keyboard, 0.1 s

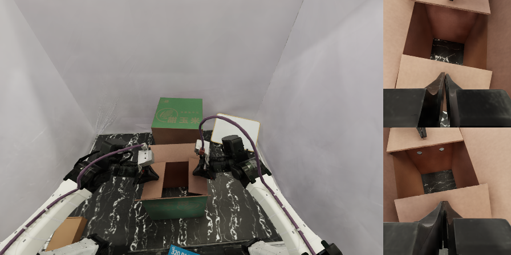R 20 573 321, -89 43 16, 18 1 98, 0. L -132 580 301, 87 46 16, 19 -2 -98, 0. Camera 867, 1 71 71, 100 -1 0

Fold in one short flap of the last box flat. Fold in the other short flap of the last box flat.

-
